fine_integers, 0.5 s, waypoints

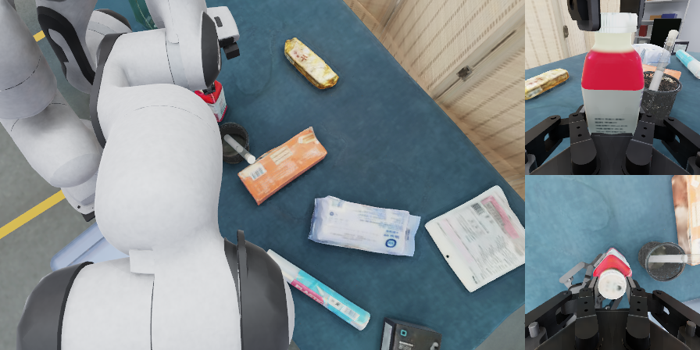R 304 218 195, 1 0 -100, -25 -97 0, 36. L 301 221 85, 52 -80 -30, -84 -55 0, 52. Camera 189 -159 969, 11 15 -98, 80 -59 0
30426,21754,19521,-31128,4034,-176,3623,30113,22077,8505,19004,-10253,13970,5230

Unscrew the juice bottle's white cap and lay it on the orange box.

30217,21733,20553,-29362,-11185,-101,32,29906,22095,8321,19075,-10327,13839,1242
